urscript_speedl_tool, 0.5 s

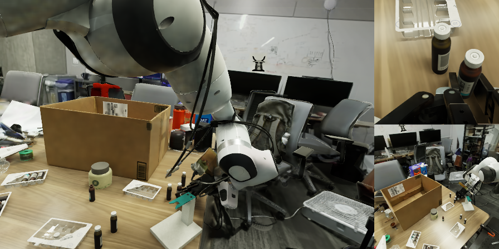R 15 426 583, -74 60 32, 39 0 92, 18. Camera 449, 2 27 96, 100 -9 0

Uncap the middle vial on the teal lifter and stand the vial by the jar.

speedl(in_tool([0.095, -0.010, -0.074, -0.09, -0.01, 0.08]), a=5)
rq_move(255)
